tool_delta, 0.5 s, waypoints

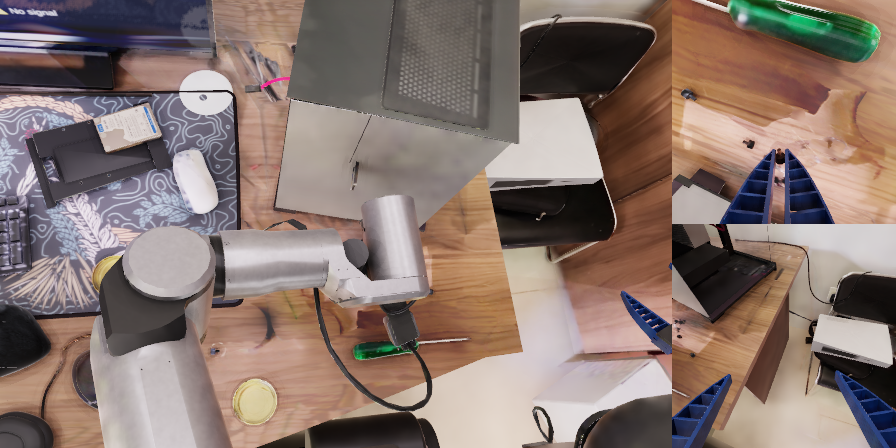R 601 664 136, -37 58 73, 90 2 44, 102. L 197 827 160, 12 99 5, -90 13 -43, 9. Camera 866, 16 94 30, 99 -16 0

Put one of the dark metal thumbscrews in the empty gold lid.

L500530492497503496491
